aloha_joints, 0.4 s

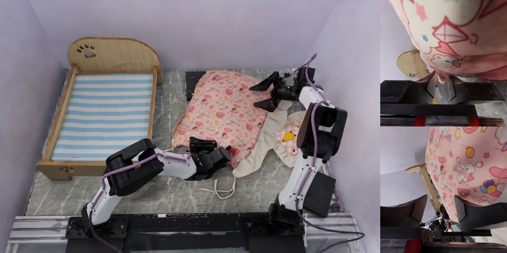R joints -15 122 90 -27 -53 38, 479 -282 131, 51 70 -51, -32 -39 -86, 75. L joints -65 122 69 0 -51 39, 310 -31 50, 87 -3 -50, -50 -8 -86, 27. Camera -173 19 969, 52 -3 -86, -2 -100 3
[-1.142, 2.126, 1.202, 0.000, -0.892, 0.680, 0.31, -0.269, 2.124, 1.568, -0.480, -0.933, 0.666, 0.87]

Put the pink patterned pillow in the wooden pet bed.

[-1.170, 2.093, 1.254, -0.199, -1.013, 0.472, 0.00, -0.269, 2.151, 1.557, -0.449, -0.933, 0.662, 0.87]
